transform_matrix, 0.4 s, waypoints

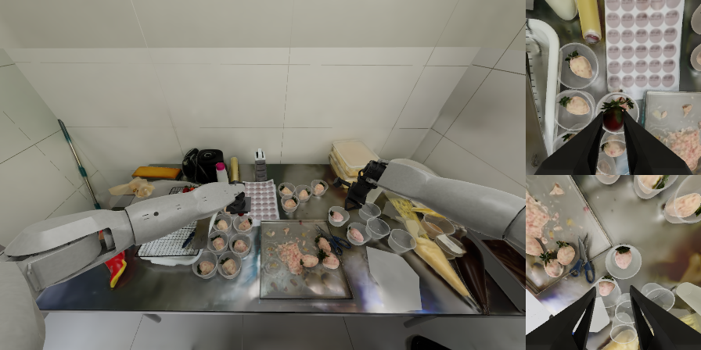R 675 -315 170, 9 15 -98, 86 -51 0, 51. L 674 170 123, 34 1 -94, 1 -100 -1, 30. Base. Camera 151 61 780, 77 1 -64, 1 -100 0
right matrix: 0.503 0.860 0.086 0.675 0.846 -0.510 0.154 -0.315 0.176 -0.004 -0.984 0.170; gripper: 0.051
left matrix: 0.940 0.014 0.341 0.674 0.010 -1.000 0.013 0.170 0.341 -0.009 -0.940 0.123; gripper: 0.030
base: 0.000 0.000 0.000

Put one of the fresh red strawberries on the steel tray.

right matrix: 0.503 0.860 0.085 0.675 0.846 -0.510 0.155 -0.315 0.177 -0.006 -0.984 0.170; gripper: 0.052
left matrix: 0.941 -0.080 0.328 0.648 -0.076 -0.997 -0.025 0.024 0.329 -0.002 -0.944 0.113; gripper: 0.029
